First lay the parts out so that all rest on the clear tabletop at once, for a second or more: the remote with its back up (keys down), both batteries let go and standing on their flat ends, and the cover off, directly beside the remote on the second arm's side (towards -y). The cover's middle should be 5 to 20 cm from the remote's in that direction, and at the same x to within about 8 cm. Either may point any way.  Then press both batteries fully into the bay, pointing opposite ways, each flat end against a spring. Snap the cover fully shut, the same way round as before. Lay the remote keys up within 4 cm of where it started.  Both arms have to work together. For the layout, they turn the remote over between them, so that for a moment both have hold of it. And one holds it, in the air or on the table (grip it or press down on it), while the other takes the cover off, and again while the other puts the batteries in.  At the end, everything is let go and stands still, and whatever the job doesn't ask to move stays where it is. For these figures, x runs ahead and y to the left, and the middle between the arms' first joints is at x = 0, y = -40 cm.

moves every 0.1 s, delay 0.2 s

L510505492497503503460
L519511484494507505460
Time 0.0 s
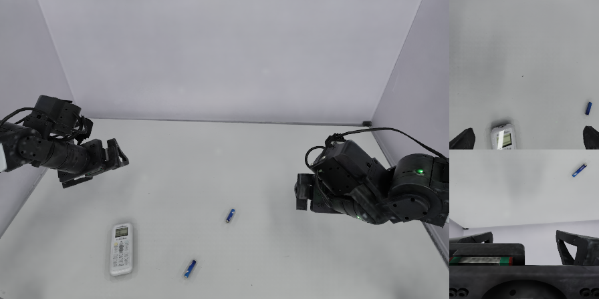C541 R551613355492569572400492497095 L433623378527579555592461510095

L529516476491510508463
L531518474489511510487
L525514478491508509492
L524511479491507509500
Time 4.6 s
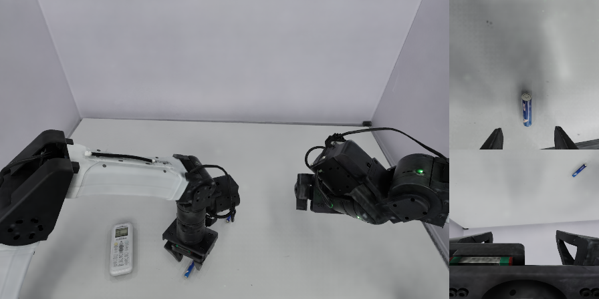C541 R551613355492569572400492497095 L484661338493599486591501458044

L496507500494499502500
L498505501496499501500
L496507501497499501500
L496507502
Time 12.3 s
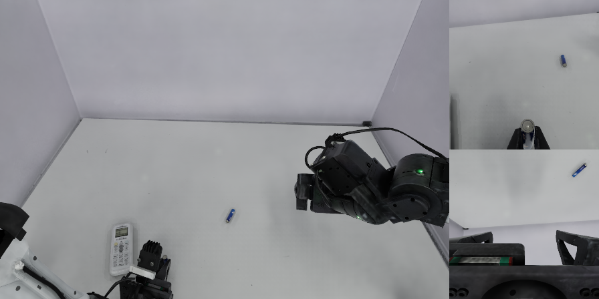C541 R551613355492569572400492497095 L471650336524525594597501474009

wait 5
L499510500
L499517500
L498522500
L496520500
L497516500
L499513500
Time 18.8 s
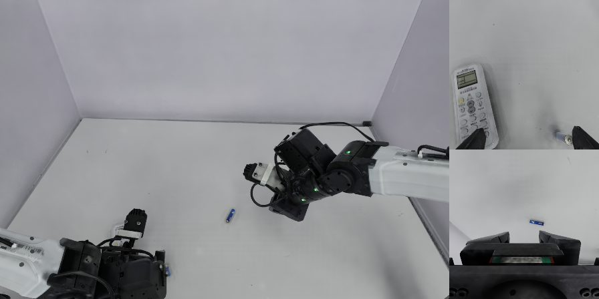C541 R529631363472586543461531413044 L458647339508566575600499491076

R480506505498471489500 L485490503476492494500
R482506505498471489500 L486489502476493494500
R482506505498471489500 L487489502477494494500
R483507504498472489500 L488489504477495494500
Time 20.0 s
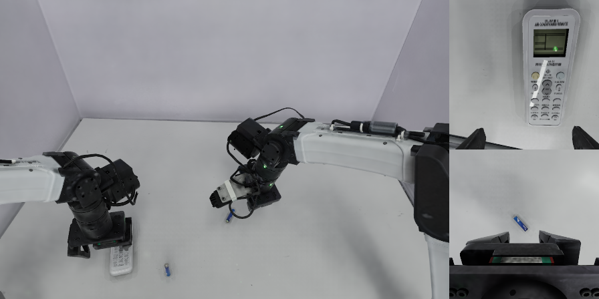C541 R514642370483596521541527413044 L436653341495600501597504525076

R488511494496474488500 L508489509505503496500
R489511493496474488500 L508489511506502496500
R490512493496475488500 L508489512507502496500
R493512494496475488500 L507490511507502497500
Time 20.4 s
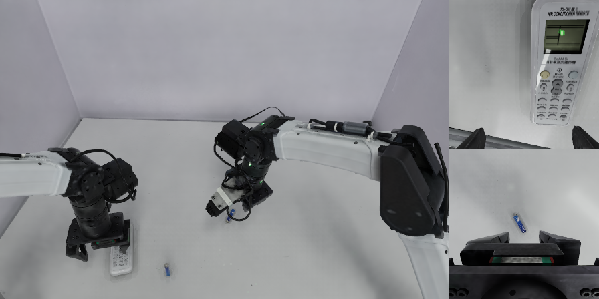C541 R510646372489598516562520424044 L435654339496600494597506524076

R494512494496476488500 L505493509506501498500
R497508493497482490500 L504495506504501498500
R498507492497484491500 L502498505503500499500
R499506492497485491500 L501500503
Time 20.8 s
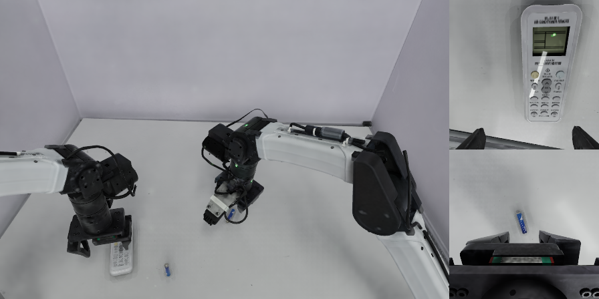C541 R507650373494599513578512438044 L437652341498600497597502523076

R497505494497485492500 L500500502
R497507494497485492500
R498508493496485491500
R499507492497486492500
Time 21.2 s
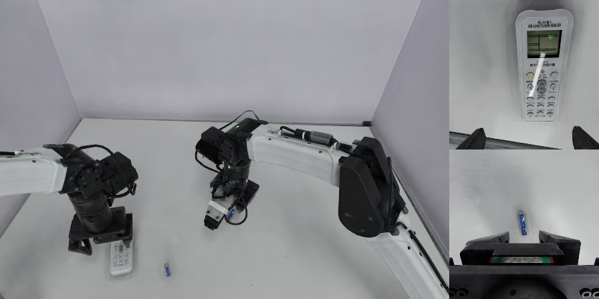C541 R505652373499599512585507449044 L438651342499600499597501523076

R499504492497490494500
R502502490497493495500
R502499491497496496500
R501498493498497497500
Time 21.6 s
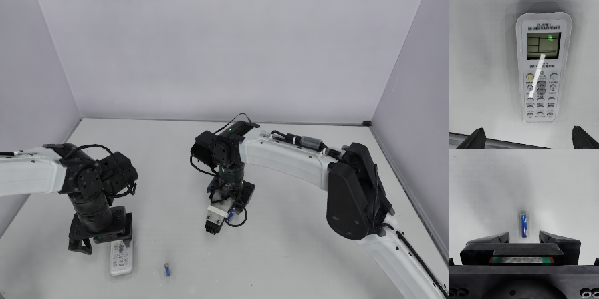C541 R504655373503599511590502457044 L437651342499600500597501523076

R501499493498497497500
R501500492498497497500
R500501493498498498500
R500501495
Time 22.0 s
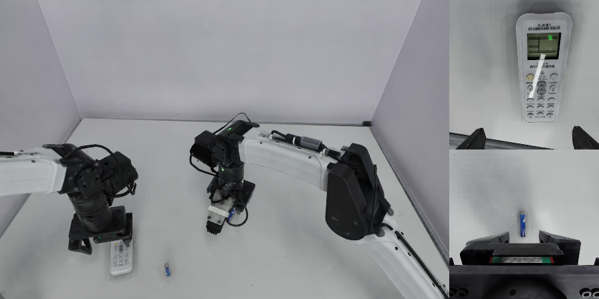C541 R505654373504599511591501459044 L437651342499600500597501523076

R500500498
hold
hold
hold
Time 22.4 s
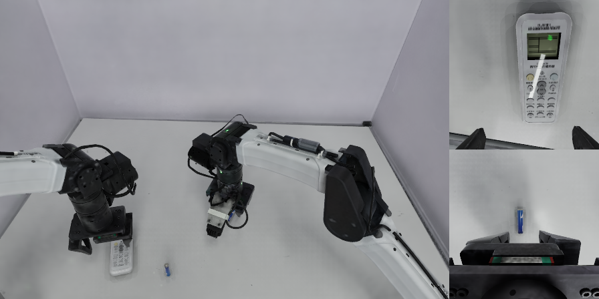C541 R505654371506599510592498461044 L437651342499600500597501523076

hold
R501508501506500498500 L507510501500501500500
R502515501511500496500 L513518503500502500500
R502516501512500495500 L513519503
R499509502512500498500 L509524503
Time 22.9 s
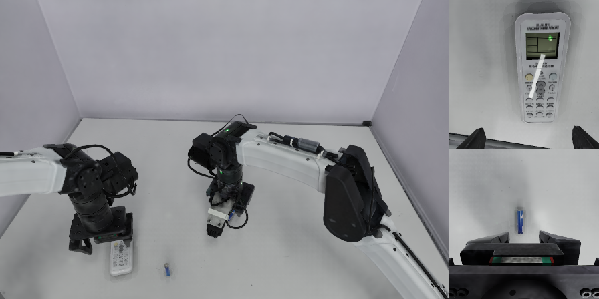C541 R505656371508599510592497461044 L438651342499600500598500522076

R493497508513502502500 L505524503
R497497509511503503500 L504523502
R498494509509503503500 L503519502
R499496507507503503500 L502517502
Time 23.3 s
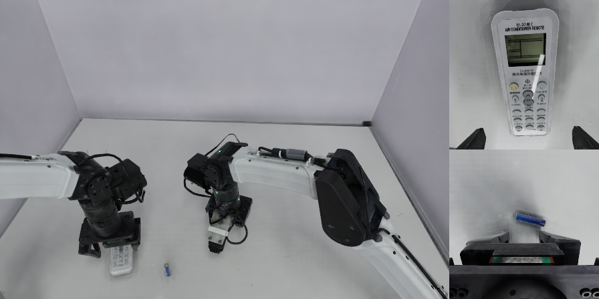C541 R506664369514598517593493464044 L441657343499600500598500520076

R499498507506503503500 L501515502
R501500505505503502500 L500516501
R501502504504503502500 L499517500
R501504504504503502500 L499516500
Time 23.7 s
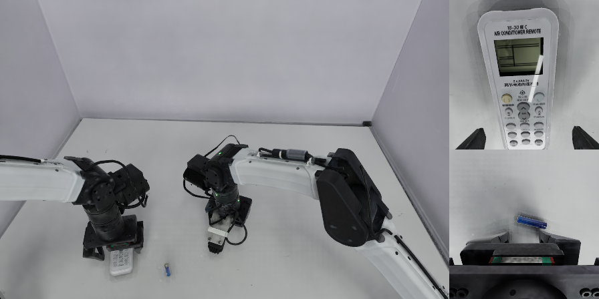C541 R506664370513597520593495463044 L442660343500600501598500520076

R501506504504503502500 L499516499
R501506504504503502500 L499513500
R501506504503503501500 L499510500
R501506504503503501500 L499508500
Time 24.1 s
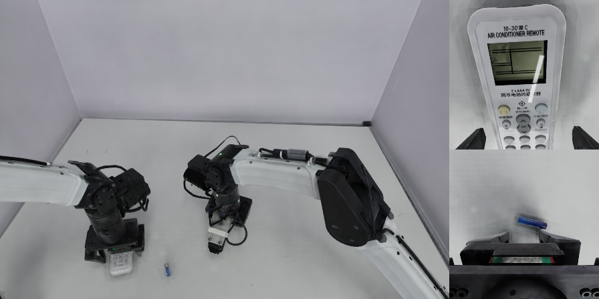C541 R506664370513597521593496464044 L442663343500600501598500520076

R501506504503503501500 L499507499
R503506503502503500500 L498507498
R504506502502503500500 L498507498498500502500
R505505501501503499500 L497506498
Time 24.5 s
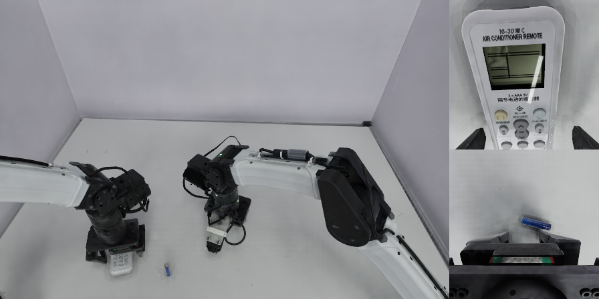C541 R505664371511597522593498463044 L442664344501600501598499521076

R505505501 L498503499
R505505501
R505505501
R504505500
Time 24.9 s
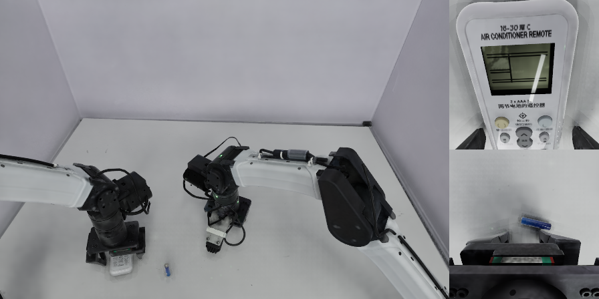C541 R504664370510597523592499462044 L442665343499600500598501521076

R504505500
R504505499
R504505499
R503505498
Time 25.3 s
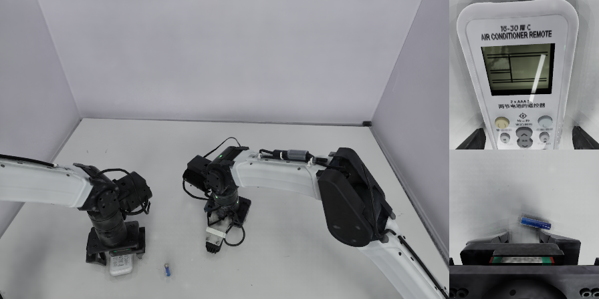C541 R504664370511597524592499461044 L442665343499600500598501521076

R503505499
R503505498
R503505499
R503505499
R503505499
R503505499
R501503499499500500500
R500501500500500500500
R500501500500500500462
R501502500500500500462
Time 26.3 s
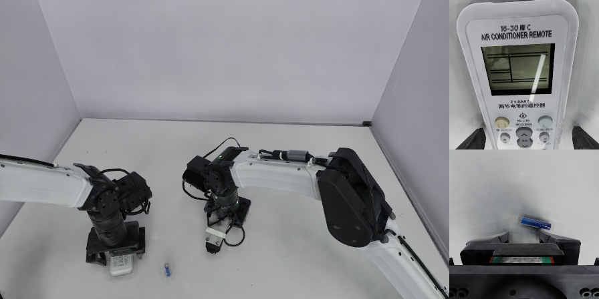C541 R504664370511596524592499461044 L442665343499600500598501521076

R500501499499500500477
hold
R501501498
R500501498
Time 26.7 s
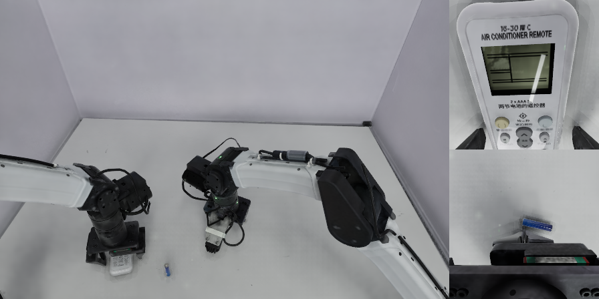C541 R504664371511596526592500461003 L442665343499600500598501521076

R501501498
R500494498
R501487498
R500473498
R500459498
R497450501
R496448503
R498457502499505507500
R499465501497510512500
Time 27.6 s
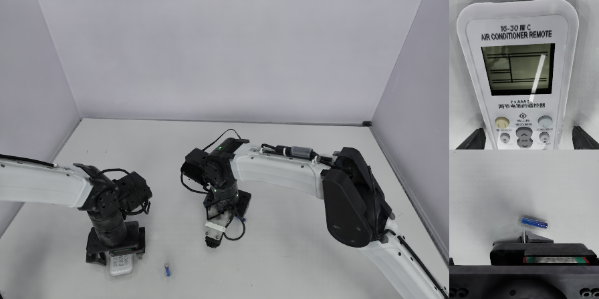C541 R504657371512596525592499461003 L442665343499600500598501521076

R499471501495514517500
R496466503495517523500
R491457506497518527500
R484450509499519531500
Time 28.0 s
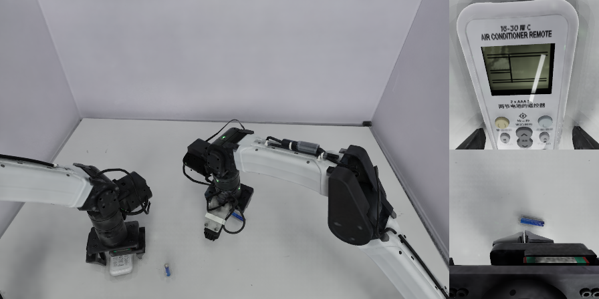C541 R506654371511597520589500453003 L442665343499600500598501521076

R479450512499518532500
R479455513498518532500
R478460515497517532500
R479462516496517532500
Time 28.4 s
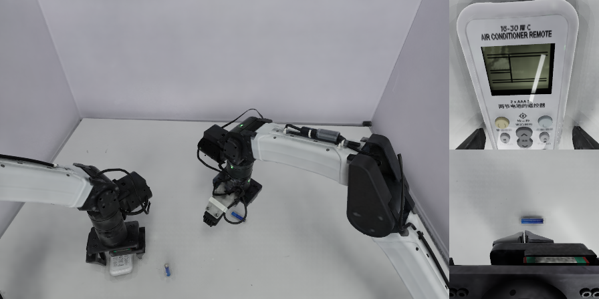C541 R507648374497599516577513437003 L442665343499600500598501521076

R477461518496517533500
R475459519496516534500
R474458521496515535500
R473458521496515535500
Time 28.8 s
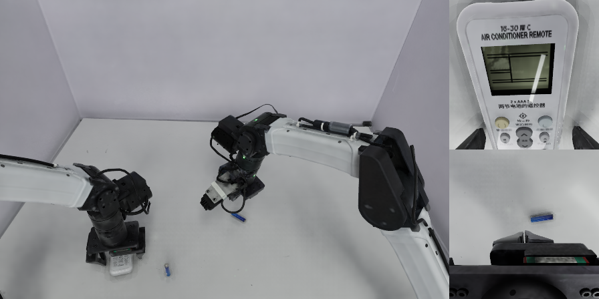C541 R506648378480597512560522423003 L442665343499600500598501521076

R472458523496514535500
R472457523496513535500
R471456524496512536500
R472455525496511537500
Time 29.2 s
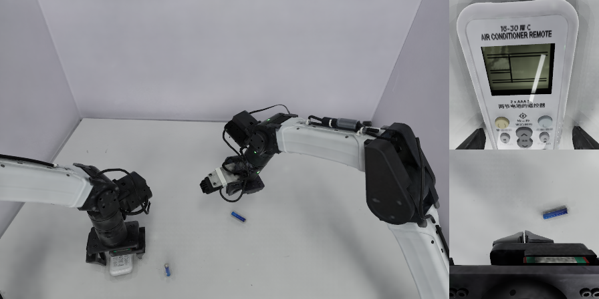C541 R504648383462592509540525412003 L442665343499600500598501521076

R472455525495510537500
R472455527495509537500
R472457527495507537500
R473464525494506537500
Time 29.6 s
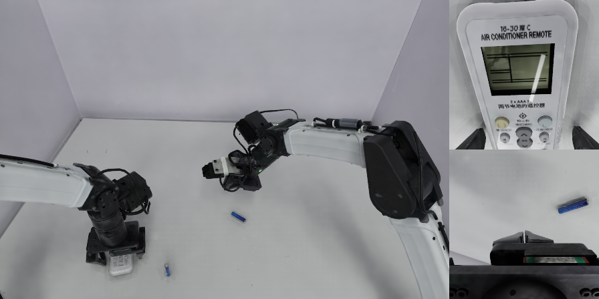C541 R501649389444582509520524405003 L442665343499600500598501521076

R475475522492504536500
R476485520491502535500
R478491516490500534500
R481489513492498532500
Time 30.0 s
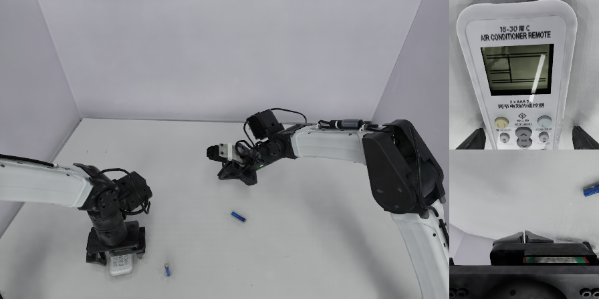C541 R498647396425566509503518402003 L442665343499600500598501521076

R483482510495497529500
R484475509498496526500
R486472508500495522500
R488473506501494520500
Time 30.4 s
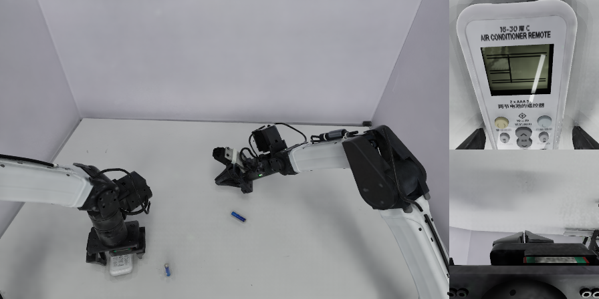C541 R496655399414551506496503400003 L442665343499600500598501521076

R490477505501494518500
R492480505501494517500
R493481505501494516500
R493479504502494513500
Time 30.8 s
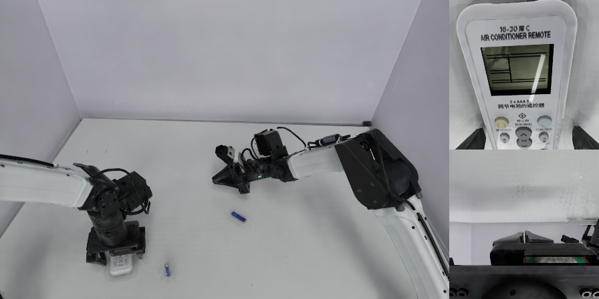C541 R494655400408540503495498400003 L442665343499600500598501521076

R494475504504495511500
R494471504506495509500
R494469504507495509500
R494470504507496508500
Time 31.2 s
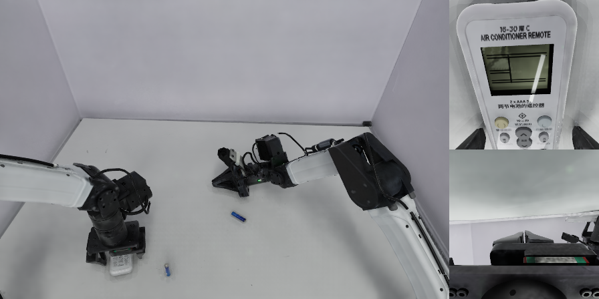C541 R494658401406535501496493400003 L442665343499600500598501521076

R494471504507496508500
R495473505507496507500
R496477505506497505500
R497481505505498504500
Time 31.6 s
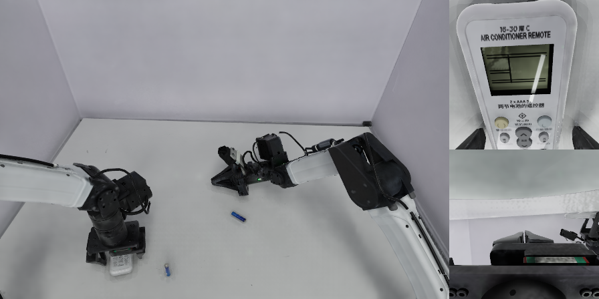C541 R493656400405532500498494400003 L442665343499600500598501521076

R498487503503500502500
R499493501
R500495501
R500496500
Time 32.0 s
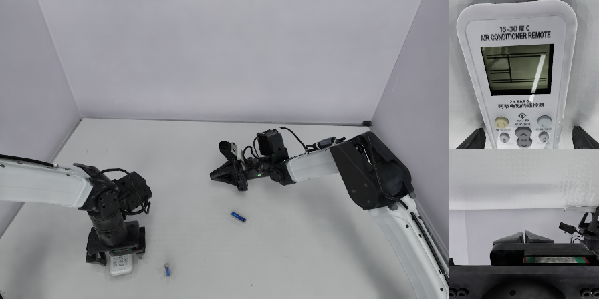C541 R492652401404528499501498400003 L442665343499600500598501521076

R500496500
R500496500
R500496500
R500497500
hold
R500502500
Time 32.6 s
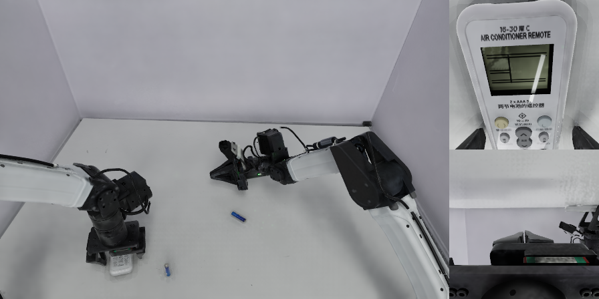C541 R492651402404527499501499400003 L442665343499600500598501521076

R500505499
R501505499
R501505499
R501505499
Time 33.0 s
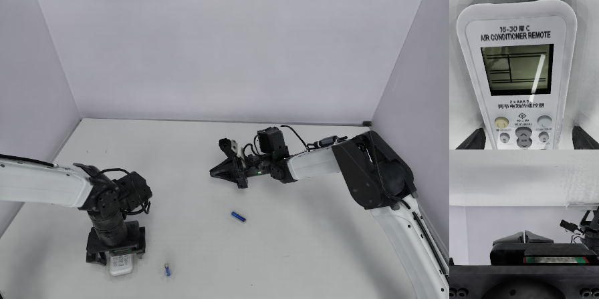C541 R492650402404527500500500400003 L442665343499600500598501521076

R500505498
R507498492498505497540
R514491486497511495540
R523486479497517493527
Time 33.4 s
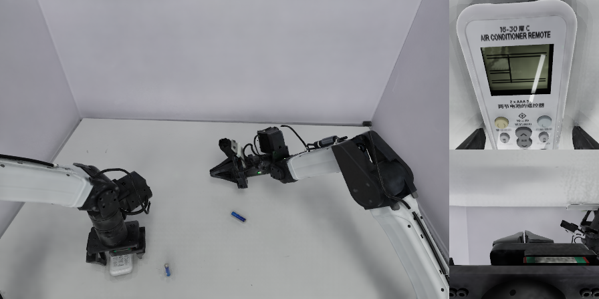C541 R493650402404528500499499400010 L442665343499600500598501521076

R525477481501520494500
R524478481503521494500
R523486480503522494500
R524497479501522493500
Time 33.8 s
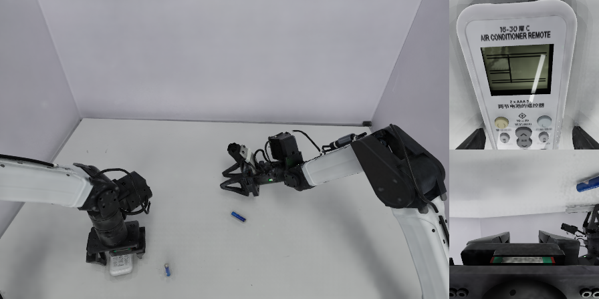C541 R502648394408537512484493402043 L442665343499600500598501521076

R525501480501523493500
R517500490502517495500
R515499493503516496500
R512500495503515497500
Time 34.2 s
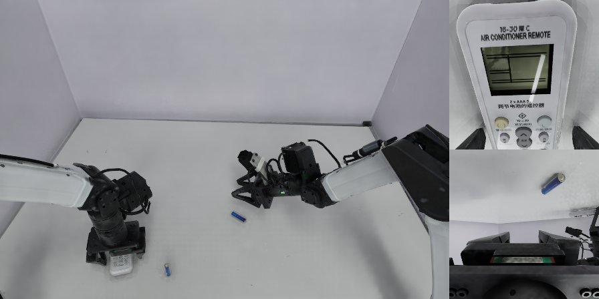C541 R510647385416545529464494407043 L442665343499600500598501521076

R514504490501514496500
R509502492502511498500
R506501497503509499500
R504503500503508499500
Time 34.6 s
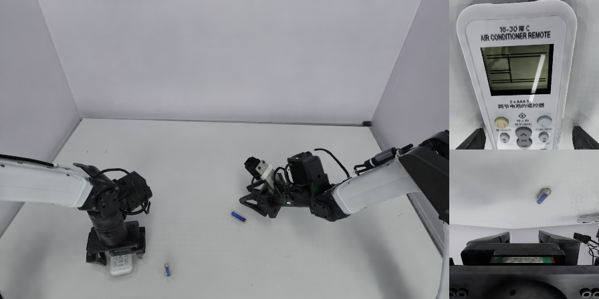C541 R516648381423550540452496412043 L442665343499600500598501521076

R503506499502507499500
R502505498502506499500
R501503498502506500500
R501502498503506500500
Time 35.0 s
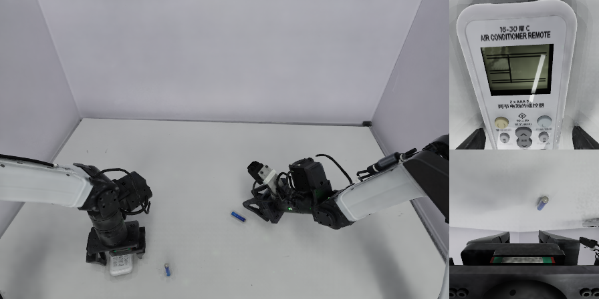C541 R518650379428553545446497416043 L442665343499600500598501521076

R500501498503506500500
R499499499503504501500
R497497501503502501500
R497495502503501502500
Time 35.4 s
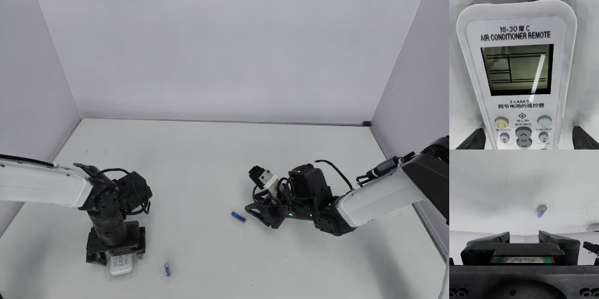C541 R520653378432555548441498419043 L442665343499600500598501521076

R496495502503501502500
R496495502503500502500
R496496502503500502500
R496497501
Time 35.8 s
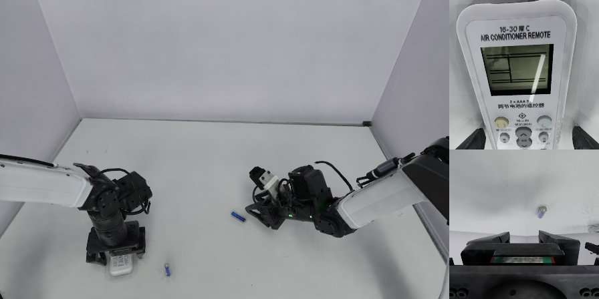C541 R520653378432554550440498420043 L442665343499600500598501521076

R497499500
R498501499
R500503499
R501504499
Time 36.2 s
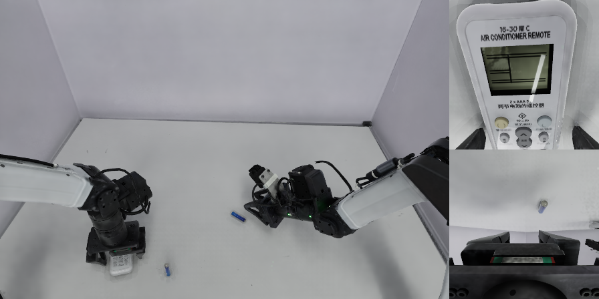C541 R519651378431552551440500420043 L442665343499600500598501521076

R501504499
R501504499
R500504500
R500504500
R500503500
R500503500
R490508494
R479511488
R480510489
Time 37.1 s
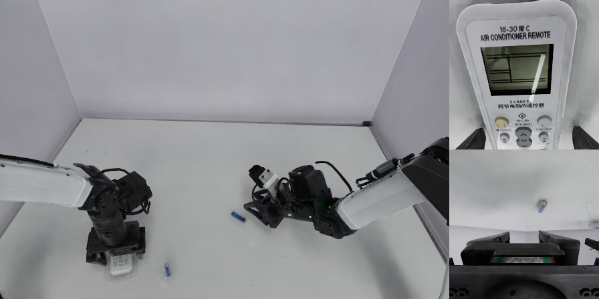C541 R519651378431551551440500420043 L442665343499600500598501521076

R483513493
R490511503502502502500
R492512506503503502500
R494511505502502502500
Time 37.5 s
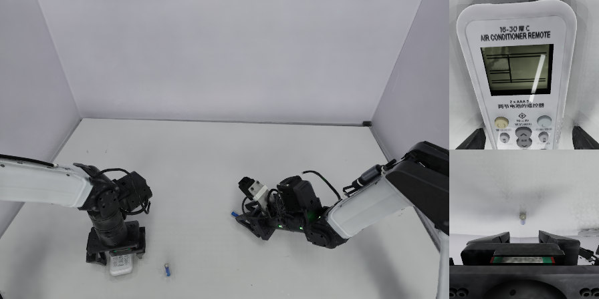C541 R514657373431554548442499419043 L442665343499600500598501521076

R493506505503501503500
R495502506503501503500
R496500506503501503500
R497502505
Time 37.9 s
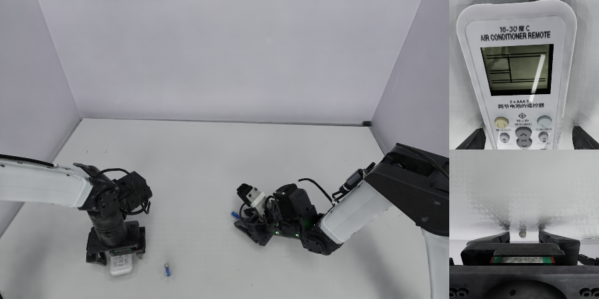C541 R513662373432555550441499420043 L442665343499600500598501521076

R498505504
R498508503
R499511502
R500512501
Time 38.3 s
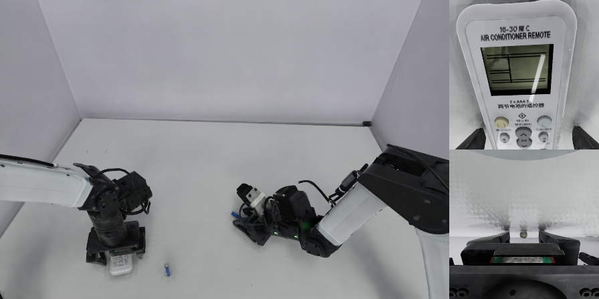C541 R512662374431551551440500420043 L442665343499600500598501521076

R501511500
R502512499498500497500
R503512499497500496500
R503512499497500496500
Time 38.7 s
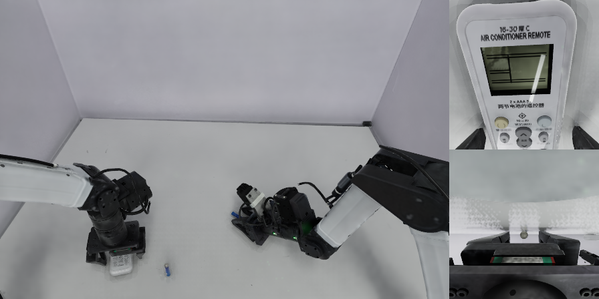C541 R511662375430548552440500420043 L442665343499600500598501521076

R503512499497500496500
R503511499497500496500
R503511499497500496500
R503511498497500496500
R504511497497500496500
R504511497497500496500
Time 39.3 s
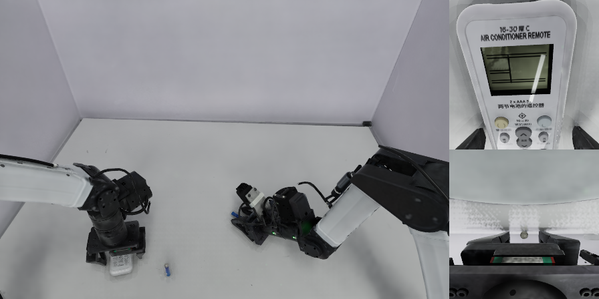C541 R511662375430548552440500420043 L442665343499600500598501521076

R504511497497500496500
R504510497497500497500
R504510497498500497500
R504509497498500497500
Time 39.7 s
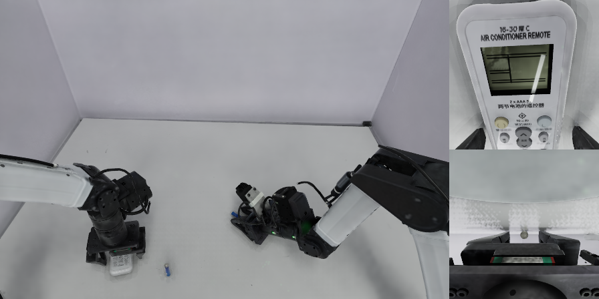C541 R511662375430548552440500420043 L442665343499600500598501521076

R504509497498500497500
R502507498499500499500
R500504500500500500500
R500504500500500500463
R501504499500500500463
R503504499500501499477
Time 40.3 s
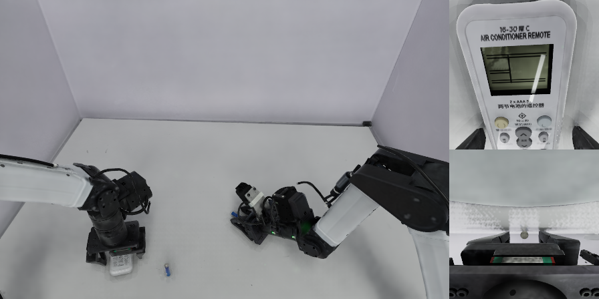C541 R510662375429548552440500420037 L442665343499600500598501521076

R505504500
R505504500
R505504500
R506505500
R505505500
R505505500
R506505500
R506505500
R505505500
R505505500
R506505500
R505505500
R505505500
R505505500
R505505500
R505505500
R505498500498502497500
R505491500497502495500
R505471500497502496500
R505452499498502496500
